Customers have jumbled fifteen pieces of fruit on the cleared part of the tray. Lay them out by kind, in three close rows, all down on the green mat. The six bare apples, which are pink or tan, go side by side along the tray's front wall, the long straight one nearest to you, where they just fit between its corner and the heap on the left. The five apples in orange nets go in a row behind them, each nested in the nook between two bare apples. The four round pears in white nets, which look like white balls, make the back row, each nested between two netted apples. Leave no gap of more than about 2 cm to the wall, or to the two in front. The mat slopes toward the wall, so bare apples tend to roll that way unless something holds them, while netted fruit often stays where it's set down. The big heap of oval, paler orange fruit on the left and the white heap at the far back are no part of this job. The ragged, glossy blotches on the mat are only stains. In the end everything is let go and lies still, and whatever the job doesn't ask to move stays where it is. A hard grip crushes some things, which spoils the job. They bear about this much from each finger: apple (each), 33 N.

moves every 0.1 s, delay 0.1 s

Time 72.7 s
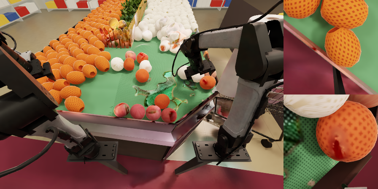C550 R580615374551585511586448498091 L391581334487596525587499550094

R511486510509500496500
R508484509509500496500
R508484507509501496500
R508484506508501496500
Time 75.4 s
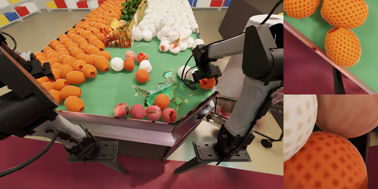C550 R595626380553582521584447492091 L391581334487596525587499550094

R506515498496500498500
R506514497496500498500
R506514497496501498500
R505512497496501498500
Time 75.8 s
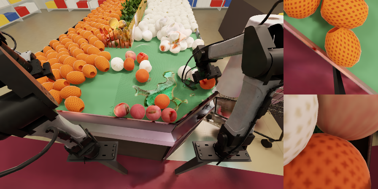C550 R595627380553582521584447493091 L391581334487596525587499550094

R503507498497500498500
hold
R498498501
R498498501
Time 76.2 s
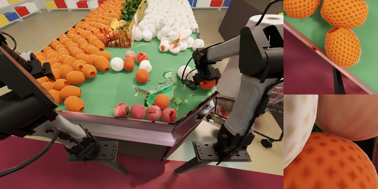C550 R597630379555581518583445494091 L391581334487596525587499550094

R498498501
R498498501
R498499501
R498499501
R498499500
R499499500
R500499500500500501495
R500499500500500501495
R500498500500500500492
R499498500500500500492
R501498500501501500492
